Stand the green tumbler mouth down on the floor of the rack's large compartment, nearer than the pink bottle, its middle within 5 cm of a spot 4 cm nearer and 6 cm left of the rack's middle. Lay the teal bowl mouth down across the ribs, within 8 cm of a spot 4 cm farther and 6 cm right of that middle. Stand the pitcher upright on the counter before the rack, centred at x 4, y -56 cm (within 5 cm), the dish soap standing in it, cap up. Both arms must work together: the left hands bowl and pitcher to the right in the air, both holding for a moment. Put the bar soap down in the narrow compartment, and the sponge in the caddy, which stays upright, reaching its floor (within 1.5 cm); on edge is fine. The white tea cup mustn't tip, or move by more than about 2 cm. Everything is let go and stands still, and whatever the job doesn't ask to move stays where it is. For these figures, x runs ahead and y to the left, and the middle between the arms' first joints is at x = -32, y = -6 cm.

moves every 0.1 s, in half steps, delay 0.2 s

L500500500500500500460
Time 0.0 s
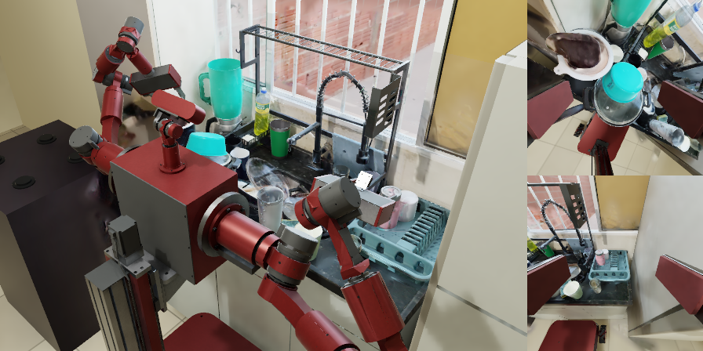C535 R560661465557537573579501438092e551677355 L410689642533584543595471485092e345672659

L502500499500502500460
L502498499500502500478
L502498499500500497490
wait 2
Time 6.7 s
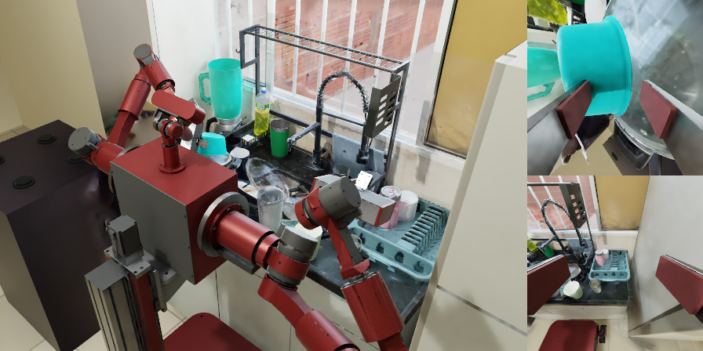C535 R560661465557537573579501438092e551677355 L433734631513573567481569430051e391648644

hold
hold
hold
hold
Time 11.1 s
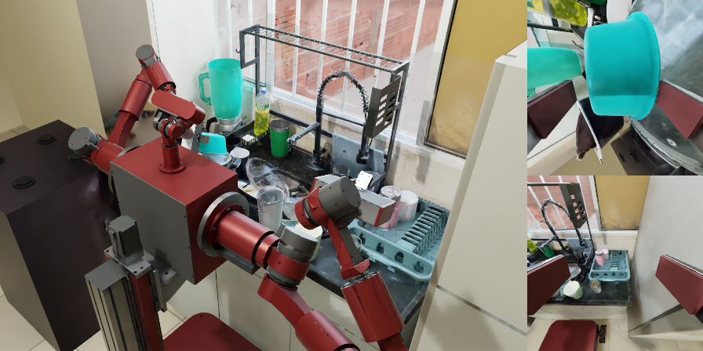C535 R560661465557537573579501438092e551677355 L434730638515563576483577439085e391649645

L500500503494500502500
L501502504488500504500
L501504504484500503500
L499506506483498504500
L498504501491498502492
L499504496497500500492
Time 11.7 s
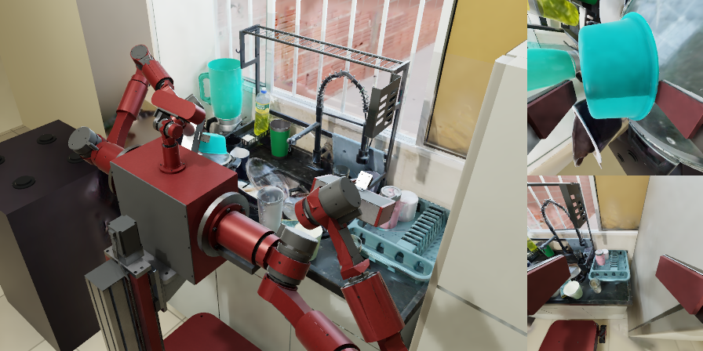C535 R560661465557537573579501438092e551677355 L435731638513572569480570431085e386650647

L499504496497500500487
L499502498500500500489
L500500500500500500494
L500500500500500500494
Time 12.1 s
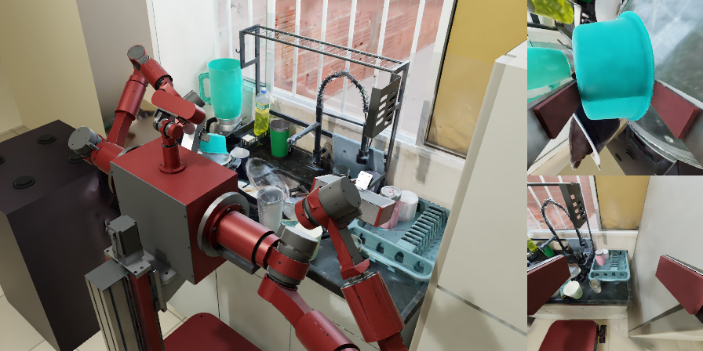C535 R560661465557537573579501438092e551677355 L435732638513573568481569430073e384651648

L500500500500500500494
L498494491500500500504
L496488485
L496480485
L497474487
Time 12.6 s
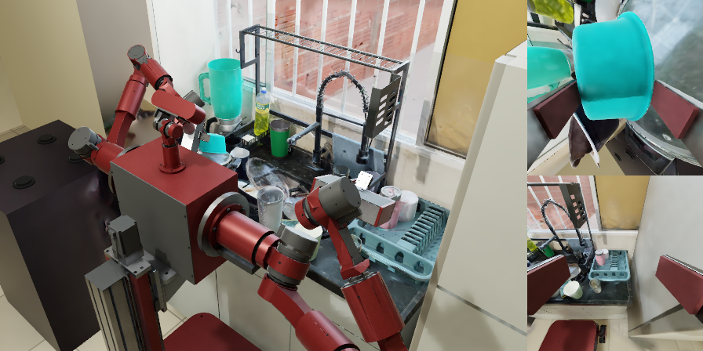C535 R560661465557537573579501438092e551677355 L434731637513573567482569429073e384649647

L498458488
L497444490
L498466494
L500490500
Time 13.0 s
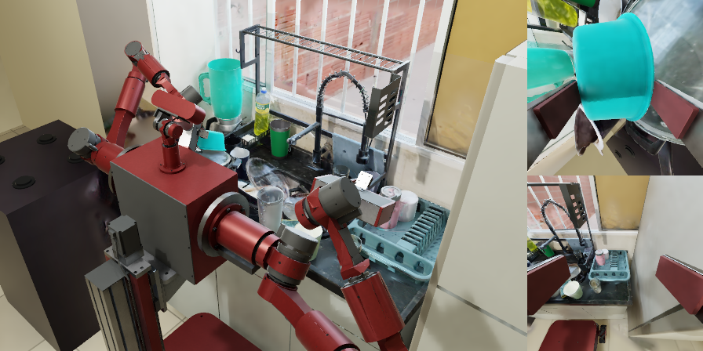C535 R560661465557537573579501438092e551677355 L434723633513573567480568429073e383645645

hold
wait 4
L521492494502504496500e510490490
L575470472507516486500e529462463
L641440442511532476500e550430425
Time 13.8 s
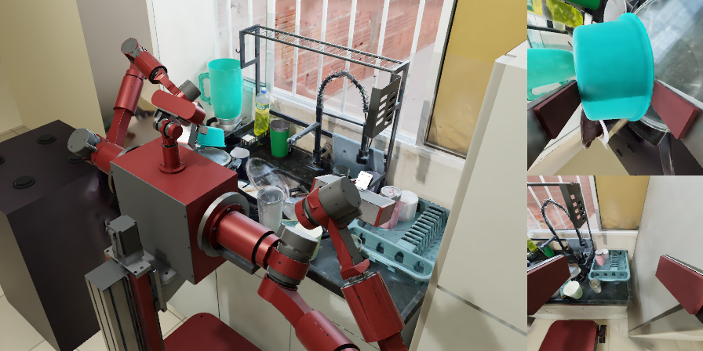C535 R560661465557537573579501438092e551677355 L437719632517572568481570431073e384638639

L686412408517544468500e562408390
L705398371522554467500e567400358
L701402341526560471500e565408336
L675420326528560477500e558428331
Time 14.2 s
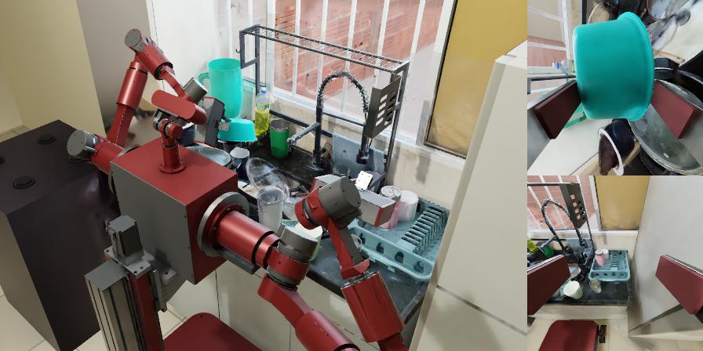C535 R560661465557537573579501438092e551677355 L472704614549558564478580445073e393626622

L642440332529554484500e545448340
L602464362524542491500e532468371
L557484415515526496500e518486421
L520496468507510499500e506496469
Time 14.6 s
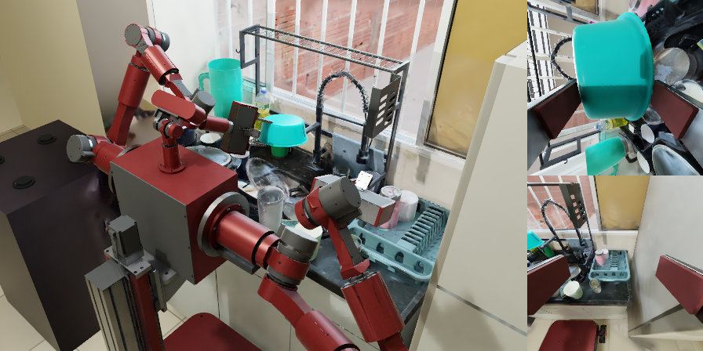C535 R560661465557537573579501438092e551677355 L503691580578539548472591471073e402614594

L503500495
hold
hold
hold
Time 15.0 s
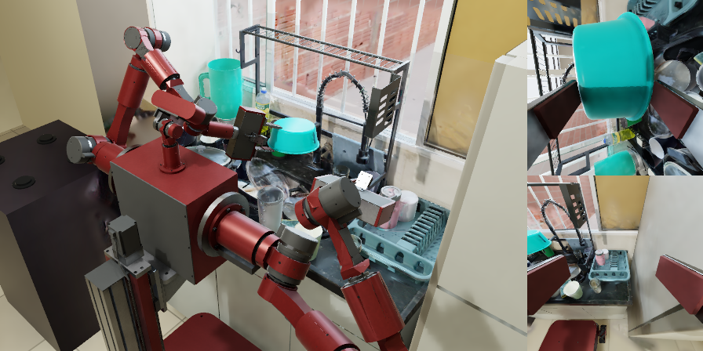C535 R560661465557537573579500438092e550674355 L506690576581538545471592475073e404613586

R503496503500500497500e497494500
R511484514498502491500e491478502
R522468531495504481500e481452505
R531456547492504471500e475430510
R536446566487500462500e474410522
R534442586480496454500e472392536
R523446608475492448500e476378553
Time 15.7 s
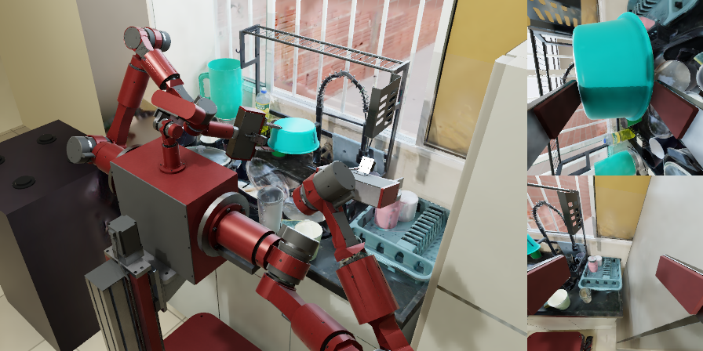C535 R567651475565528570576480437092e547661359 L506690576581538545471592475073e404613586

R511456633468484441500e482366576
R491476657461474436500e490368596
R467504672459464438500e500378614
R440536683455454439500e509386632
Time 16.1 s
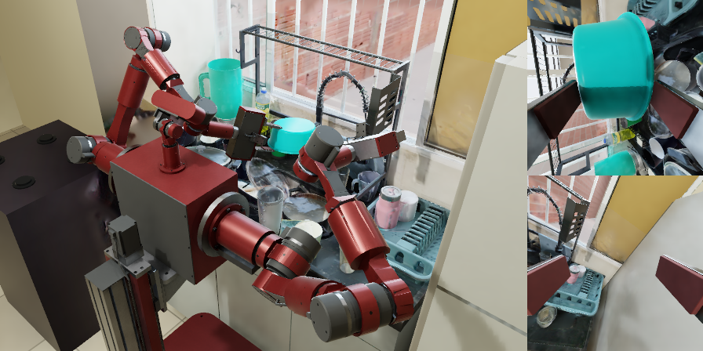C535 R569641502566514574563437456092e543636374 L506690576581538545471592475073e404613586

R417570679453446443500e518402645
R395600663453440448500e523422652
R381622639456438456500e526440652
R377628606462440466500e524460643
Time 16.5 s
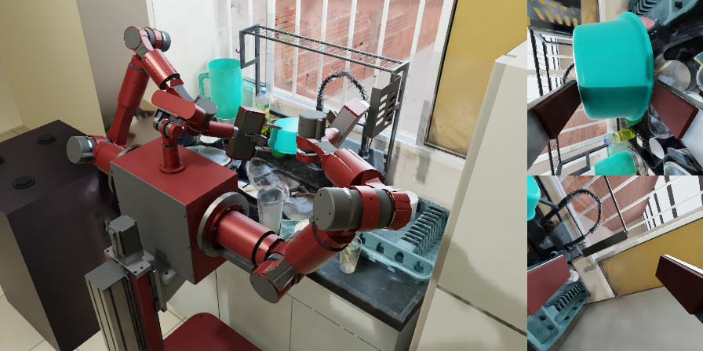C535 R552654539540518590536407503092e546616402 L506690576581538545471592475073e404613586

R381626576467444473500e523476629
R397610548474452480500e520488607
R421584526480462485500e515496578
R452550511488478492500e508500545
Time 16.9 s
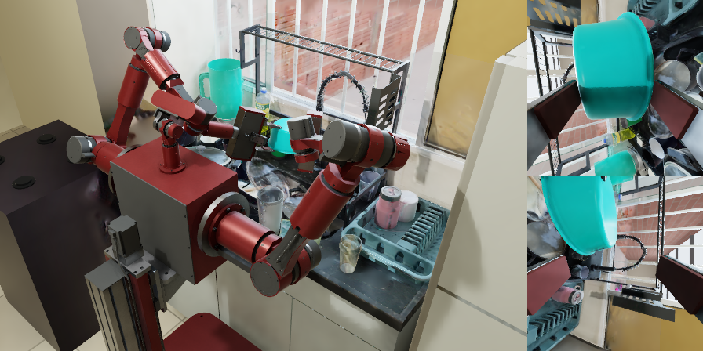C535 R527680557507536593506407535092e550608427 L506690576581538545471592475073e404613586

R483520504496492498500e504500517
R496504501
hold
hold
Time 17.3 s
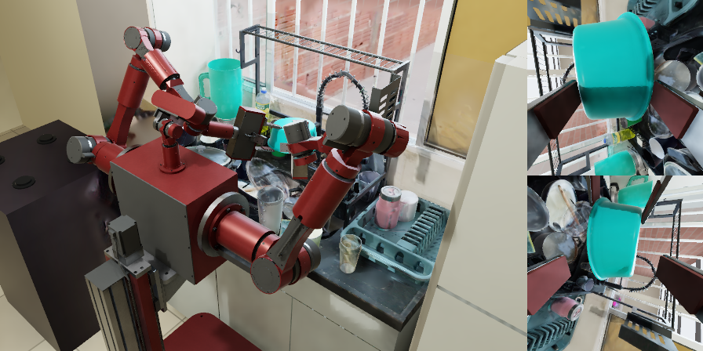C535 R521686559499540592499408540092e552608436 L506690576581538545471592475073e404613586

hold
R503512526e510504538
R500536572e533516607
R496544581498500501500e537526622
R496528539e521516560
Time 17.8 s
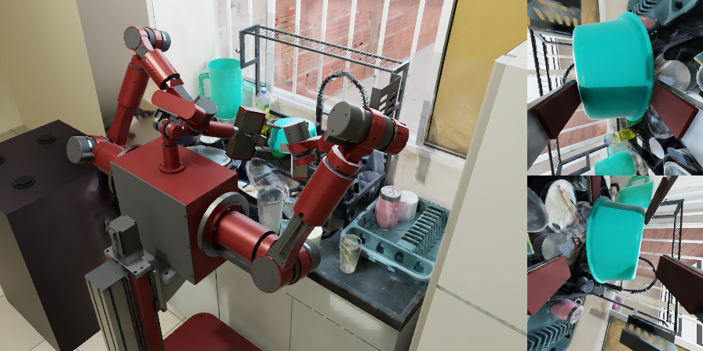C535 R521689565498540592499408540092e554609442 L506690576581538545471592475073e404613586

R498508507
hold
hold
hold
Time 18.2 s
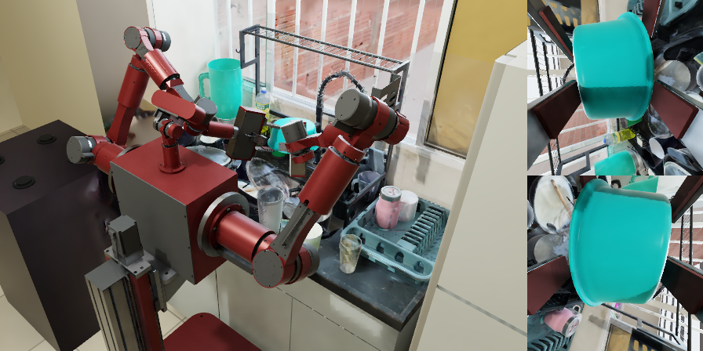C535 R520693571498541591500409541092e557611454 L506690576581538545471592475073e404613586

hold
R500498500500500500475
R500500500500500500475
R500502500500500500489
R500500500500500500490
R500500500500500500490
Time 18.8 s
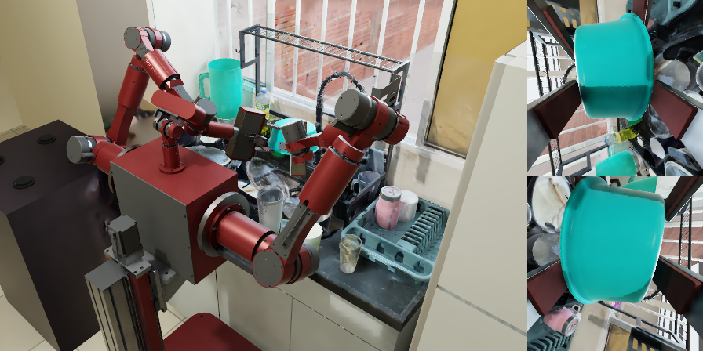C535 R521692571498541591500409541078e557611454 L506691576581538545470592476072e404613586

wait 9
L500500500500500500521
L500500500500500500521
L500500500500500500506
hold
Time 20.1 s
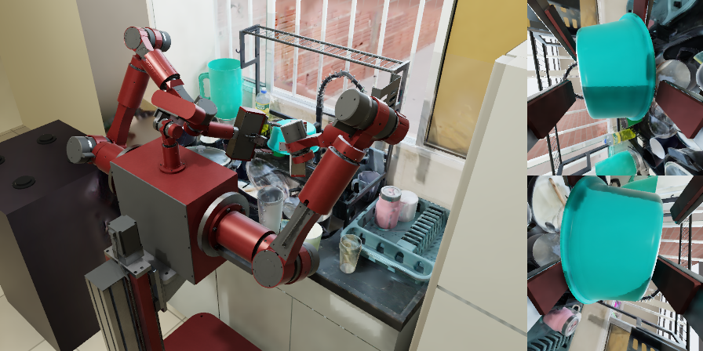C535 R521692571498541591500409541076e557611454 L506691576581538545470592476093e404613586

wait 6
L485492491e489494496
L457480476e468482490
L452478472e463480486
L476486486e481490492
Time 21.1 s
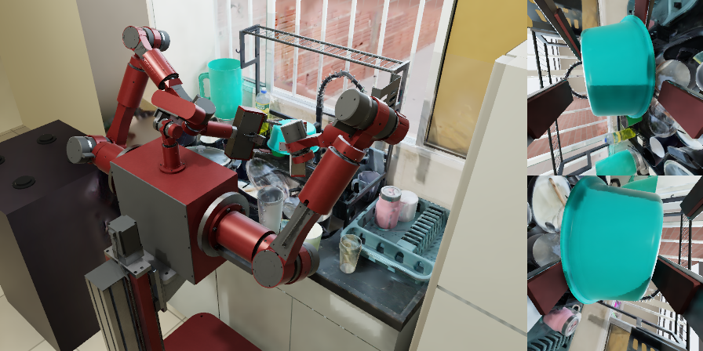C535 R521692571498541591500409541076e557611454 L502688573581538545470592476093e402612585

L495496497
hold
hold
hold
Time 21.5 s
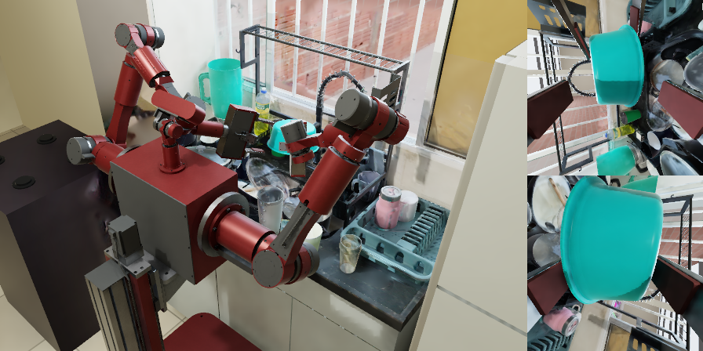C535 R521692571498541591500409541076e558612454 L499687572581538545471592476093e399610584

R514504501500502500490e503502500
R552514507500512503490e512506505
R601530513501522504490e522514511
R647548512501530504490e530520517
R679564501501536502490e538524521
R703574484503540500490e542530523
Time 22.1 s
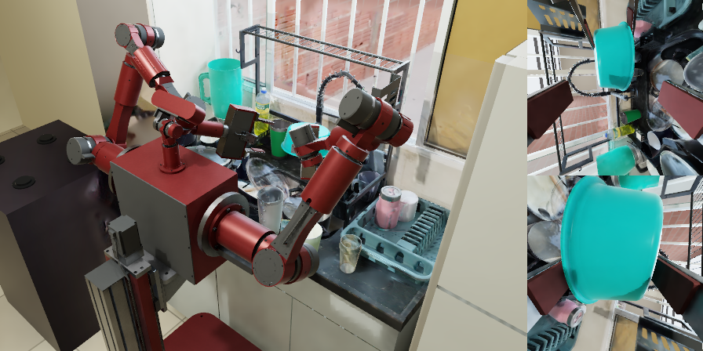C535 R540699573510541591508409540076e562614456 L499687572581538545471592476093e399610584

R714582465502540499490e546534522
R710586444499536496490e545536523
R701586426501532494490e545538523
R679582416499526493490e541538526
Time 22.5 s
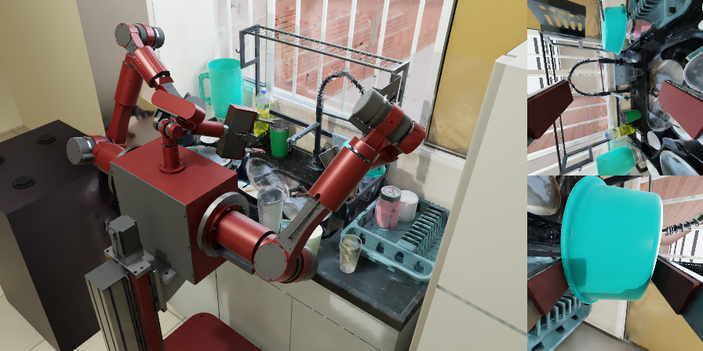C535 R585715566537539584519408534076e570621461 L499687572581538545471592476093e399610584

R652574412499520493490e537536524
R626564410498514491490e535536521
R601556415495510494490e530532517
R575544428495506497490e521526514
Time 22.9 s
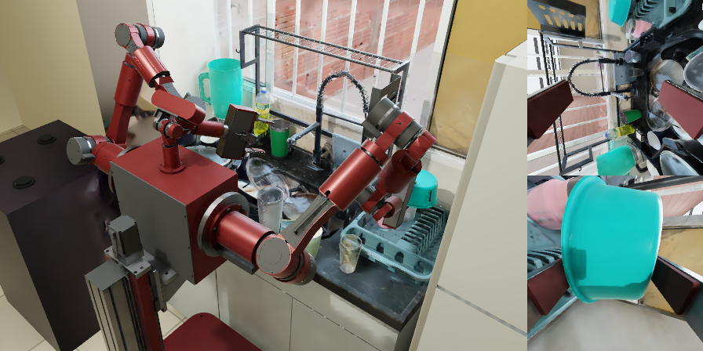C535 R622732545553537577519407531076e579628466 L499687572581538545471592476093e399610584

R549530450e517520512
R527518470e512514508
R508508491e505506503
hold
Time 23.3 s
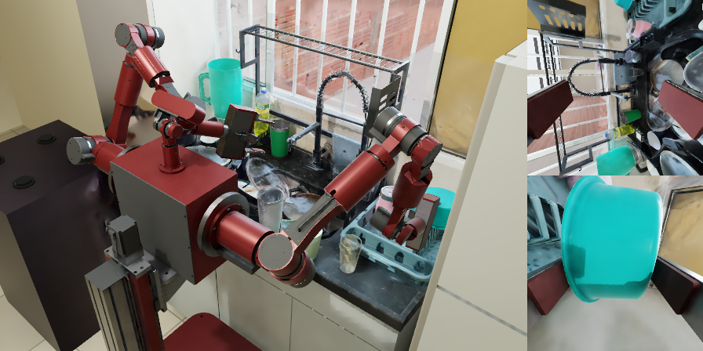C535 R631738535554538575519407533076e582632468 L499687572581538545471592476093e399610584

hold
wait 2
R505520506e513520510
R516568520e538562531
R522606524500500503490e553594542
